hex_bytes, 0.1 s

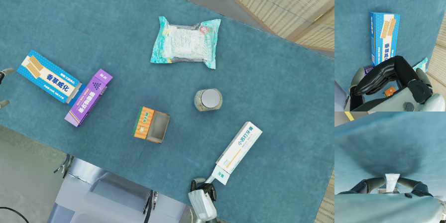R 144 1077 -201, 38 79 48, -78 -1 63, 23, tips -3 100 107, -23 126 136, -25 77 86, -40 78 73, -56 70 69. L -483 886 123, 51 81 30, 40 -53 75, 102, tips 11 66 134, 25 156 140, 32 71 99, 44 75 81, 57 70 67. Camera 1086, 0 100 5, 100 0 0

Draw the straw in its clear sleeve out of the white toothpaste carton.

82E7FE7AC8097F5800FFF800800800800800800800800800800800800800800800800800800800800800000800800800800800800800800800800800800800800800
